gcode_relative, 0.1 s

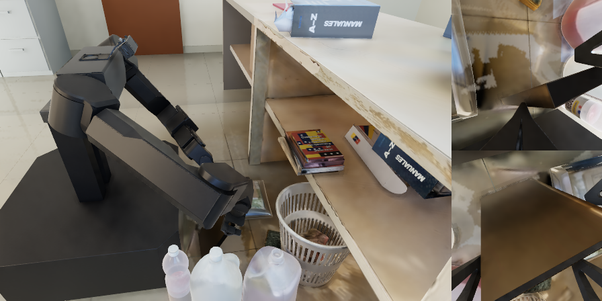R 369 -169 -201, -18 32 -93, 34 91 24, 100. L 329 -59 -209, 17 -45 -88, -7 -89 44, 0. Camera 252 -850 573, 12 82 -56, 99 -14 0

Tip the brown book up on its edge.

T1 G91 G1 X0.3 Y-0.7 Z0.4 A-0.1 B0.3 C-0.4 S100.0
T2 G91 G1 X1.2 Y-0.1 Z1.1 A-0.1 B-0.9 C0.0 S0.0
